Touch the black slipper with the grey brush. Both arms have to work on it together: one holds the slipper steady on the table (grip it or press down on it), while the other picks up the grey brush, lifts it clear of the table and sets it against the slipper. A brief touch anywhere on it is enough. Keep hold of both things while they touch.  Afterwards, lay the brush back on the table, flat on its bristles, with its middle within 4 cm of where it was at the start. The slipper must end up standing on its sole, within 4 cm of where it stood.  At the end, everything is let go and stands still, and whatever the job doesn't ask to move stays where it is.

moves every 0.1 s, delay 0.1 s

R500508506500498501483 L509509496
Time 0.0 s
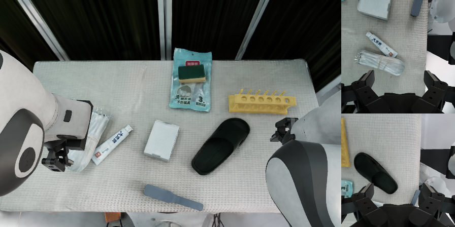C568 R565645280500600499496499400085e559558163 L442643290500600500493500400085e433559171

R499515512499496503483 L518518491500502500500
R499521518499495504470 L526524489500503500500
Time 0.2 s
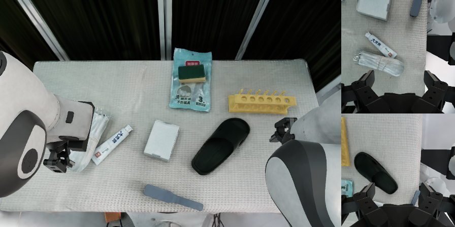C568 R565647282498600499499499400071e560557166 L445646288499600500491500400085e433559171

R499520519499495504480 L525522489501502500500
R498518518500495504466 L523521490501502500494
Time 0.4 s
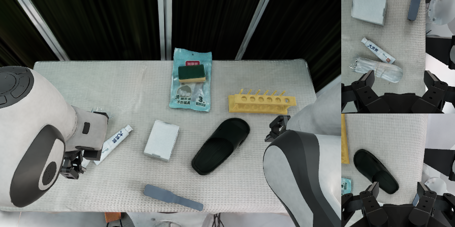C568 R565652286496600498503498400061e561555172 L450651286499600500489500401085e432559170

R498519516499495505473 L524522489501503499494
R498519517499494505466 L524523489500503499493
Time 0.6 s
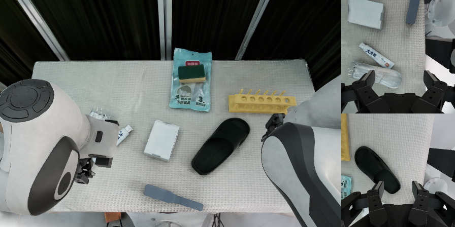C568 R565655288494600498505498400046e561554176 L454654284499600500488500401081e432559170

R499519518499493505476 L524522490500503500500
R498518519499493505469 L524522490500503500500
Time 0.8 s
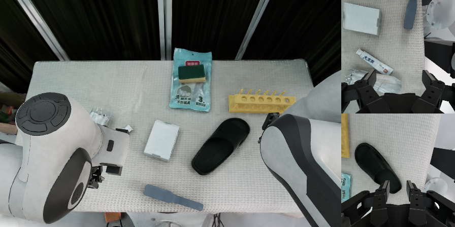C568 R565660293490599496512498401022e563552184 L460660281499600500485500401077e431559171

R498519518499494506478 L525522491500503500500
R498519518499494506487 L524523490500503499500
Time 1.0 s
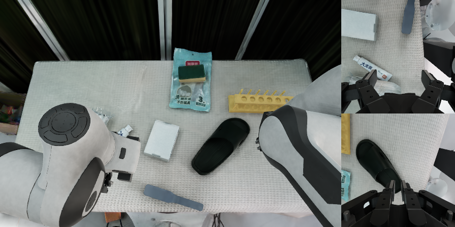C568 R565663295487599495515497401008e563551189 L463663279499600500483500402077e431559172

R499519517499493505500 L524523490500503500500
R499519517499493505500 L524523490500503500495
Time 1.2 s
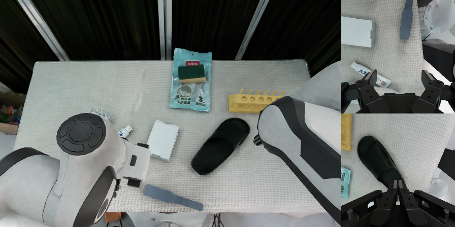C568 R564668299483598493522497402001e564551198 L469669276500600500480500402077e431557175

R498519518499494505500 L524522490500503500495
R499519518499494505500 L525522490500503499494
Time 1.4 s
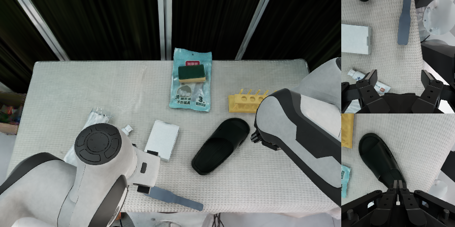C568 R564672303479597492526497404001e564551205 L474674274499600500477499403072e431556178

R498519518499494505499 L524523490501503499500
R498519518499494505499 L524523490501503499500
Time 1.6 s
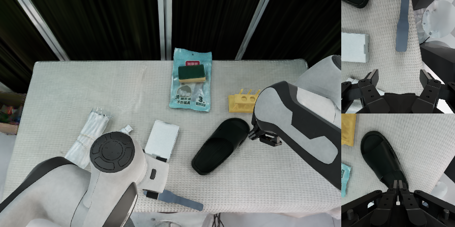C568 R564676306477597490531498405001e564552212 L479679271500600500475500403070e432555181

R499519518500494505499 L524523490500503500500
R499511511500497503499 L515513494
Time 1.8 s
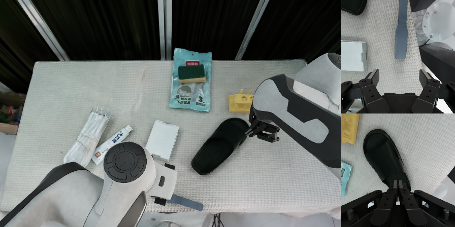C568 R564680309474596488535498406001e563554218 L484683269500600500472500404070e434553186

R499509509500498502499 L513511496
R499508509500497502499 L513510495500501499500
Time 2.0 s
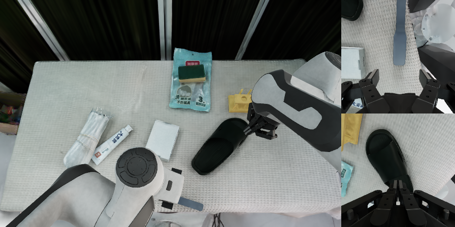C568 R564682311473596488536499407001e563555222 L486685268500600500472500404070e435553189

R499512511499497503499 L516515493
R500510508499498502499 L511510496
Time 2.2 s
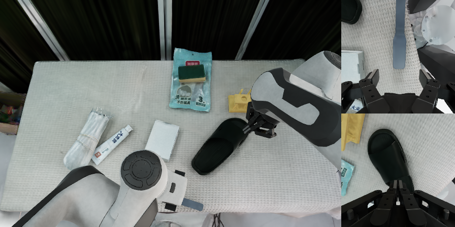C568 R564683312472595488538499408001e563555224 L488687267500600500471500404070e436552191

R500505505500498502499 L507506498500501500494
R499503504 L507505497500501500494
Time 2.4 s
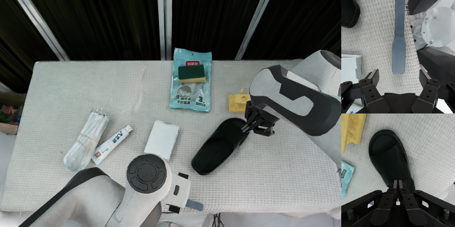C568 R564685314471595487539499408001e563556227 L490689266500600500471500404069e438552193

R499505505 L508507496
R500506505499499501499 L507506498
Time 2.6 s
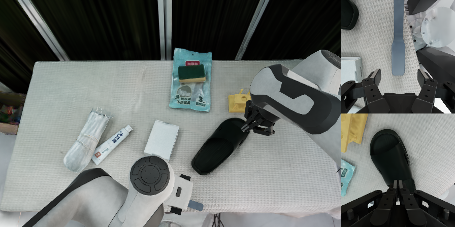C568 R564686315470594487540500408001e563557228 L491691265500600500470500405063e439552195

R500505505 L507505498
R500504504500499501499 L507505498
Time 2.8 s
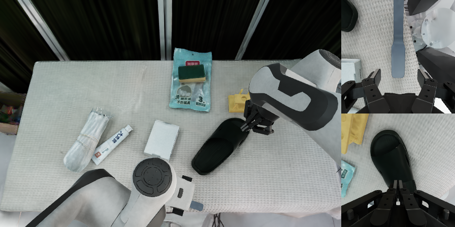C568 R564687316470594486541499409001e563558230 L492692265500600500470500405063e440552196

R499504504 L507506497500501500500
R499503503500499501499 L505504498
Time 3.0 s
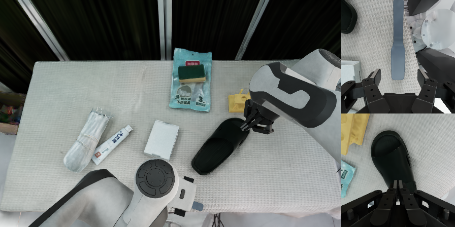C568 R564688316470594486541500409001e563558231 L493692265500600500469500405063e440551197

R500502502 L503502500
hold
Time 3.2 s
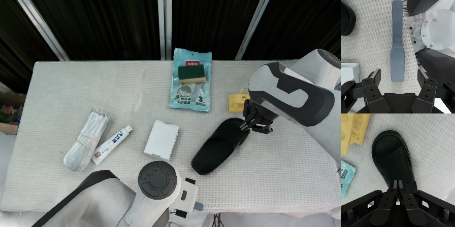C568 R564688316469594486542500409001e563558231 L494693264500600500469500405063e441551198

hold
hold
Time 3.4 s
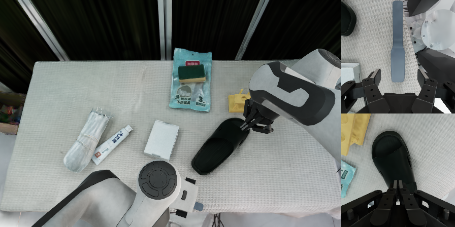C568 R564688316469594486542500409001e563558231 L494693264500600500469500405063e441551198

hold
hold
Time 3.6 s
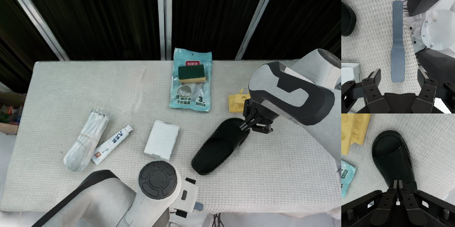C568 R564688316469594486542500409001e563558231 L494693264500600500469500405063e441551198

hold
hold
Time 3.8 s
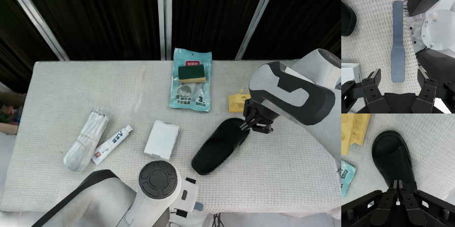C568 R564688317469594486542500409001e563558232 L494693264500600500469500405063e441551199

hold
R497512500 L500510500
R494523500 L500520501
R493529500 L500528502
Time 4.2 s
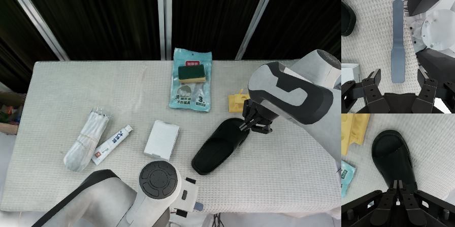C568 R563691316469594485542500409001e563559233 L494695264500600500469500405063e443551201

R494525499 L500527503
R496518500 L501525502
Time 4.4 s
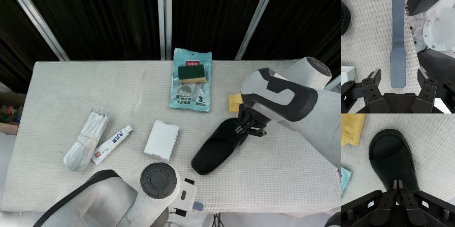C568 R561698316469594485542500409001e562561237 L494703265500600500469500405063e447552211

R498517500 L501525501
R499516500 L500523501
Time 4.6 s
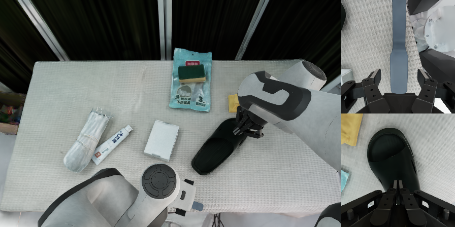C568 R561701316469594485542500409001e562562239 L494707265500600500469500405063e449553216

R500514500 L500520501
R500509501 L500514501
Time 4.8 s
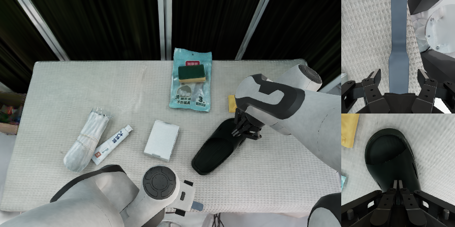C568 R560704316469594485542500409001e562564241 L494713265500600500469500405063e451555225

R500510501 L500511501
R500509501 L500505501500499500460
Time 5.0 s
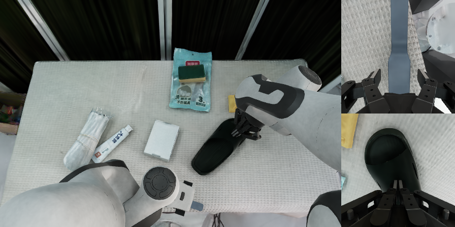C568 R560705316468594485542500409001e562564242 L494714265500600500469500405063e452556229

R500508501 L500501500500499500460
R500508501 L500499501500500500460
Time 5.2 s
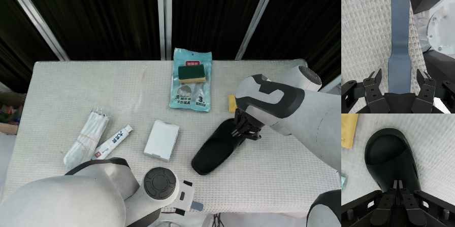C568 R560705316468594485542500409001e562564242 L494716265500600500470500405056e453556231

R500508501 L499499500500500500460
R500508501 L499499500500500500460
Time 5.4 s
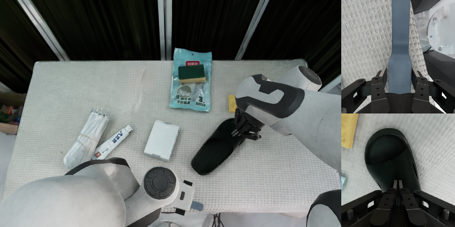C568 R560705316468594485542500409001e562564242 L495715265500600500470500405036e453556231

R500508501 L499499500500500500464
R500508501 L499499500500500500464
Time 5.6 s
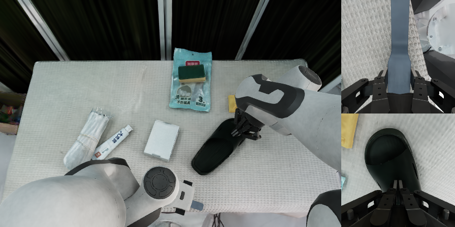C568 R560705316468594485542500409001e562564242 L494715265500600499470500405036e452556231

R500508500 L499499500501500500464
R500508500
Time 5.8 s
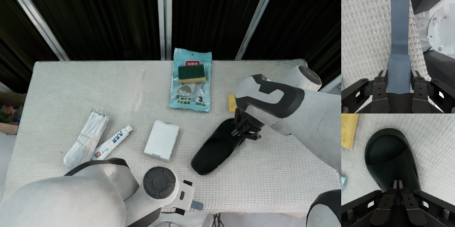C568 R560705316468594485542500409001e562564242 L494715265500600500470500405036e452556230

R500508500
R500508500
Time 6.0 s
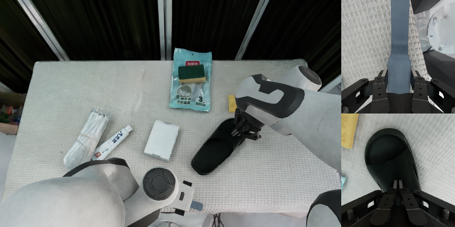C568 R560705316468594485542500409001e562564242 L494715265500600500470500405036e452556230

R500508500
R500508500 L501491500
R500508500 L501483500
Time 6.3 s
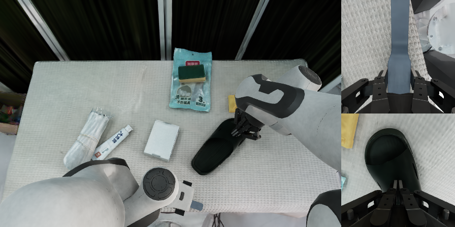C568 R560705316468594485542500409001e562564242 L495714265501600500470500405036e452555228

R500508500 L499484499
R500508500 L498489498
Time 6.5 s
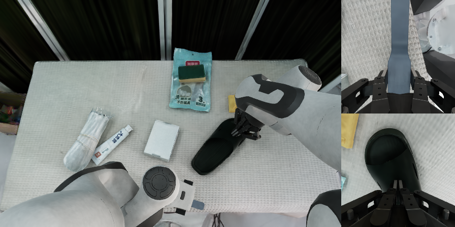C568 R560705316468594485542500409001e562564242 L494710265500600501470501405036e451554223

R500508500 L500492499
R500508500 L500490500
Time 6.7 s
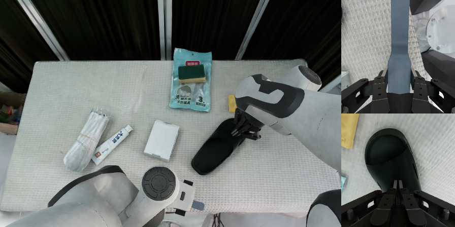C568 R560705316468594485542500409001e562564242 L494709265501600500470501405036e450553219

R500508500 L500490499
R500508500 L500493498
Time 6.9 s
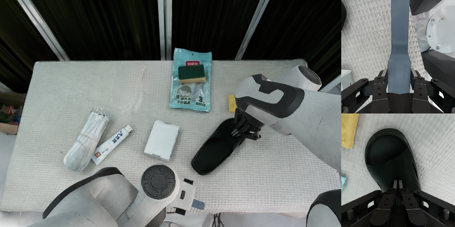C568 R560705316468594485542500409001e562564242 L494707265500600501470501405036e450553216

R500508500 L500493499
R500508500 L500492499
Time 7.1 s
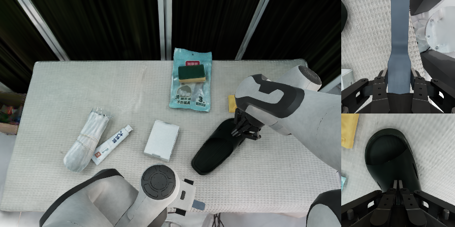C568 R560705316468594485542500409001e562564242 L494706265500600501470501405036e449552215

R500508500 L500493499
R500508500 L499496500
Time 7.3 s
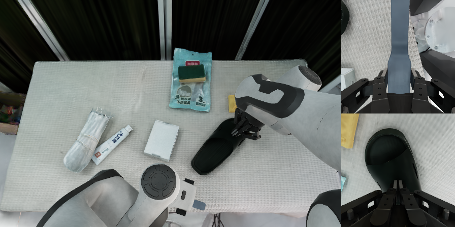C568 R560705316468594485542500409001e562564242 L495704265500600501470501405036e448552212

R500508500
R500508500
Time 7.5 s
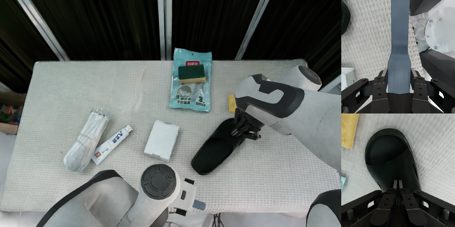C568 R560705316468594485542500409001e562564242 L494703265500600501470501405036e448552211

R500508500
R500508500
R500508499
R500508499
R500508499
R500508499
R500508499
R500508499
R500508499
R501508499
R501508499 L507493504
R500508499 L514485508
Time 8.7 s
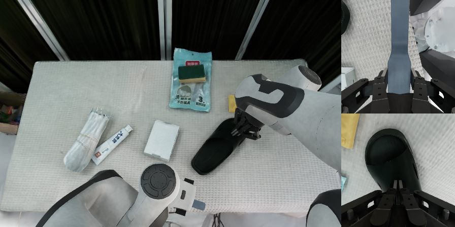C568 R560705316468594486542500409001e562564242 L495703265500600500470500405036e448552211

R500508499 L523487514
R500508499 L527495516
